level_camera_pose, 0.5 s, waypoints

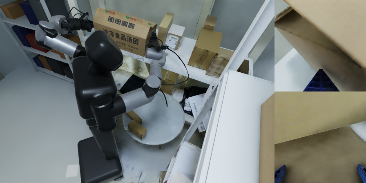R 109 617 1061, 5 21 98, -17 96 -20, 103. L -325 564 1217, 83 21 52, 36 52 -77, 0. Camera 1228, 0 76 65, 100 0 0
R527654515505521598483596480103 L419641554583521552536552423000

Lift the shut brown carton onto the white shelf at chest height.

R528655515504521598483596480103 L417642555582522553536552422000
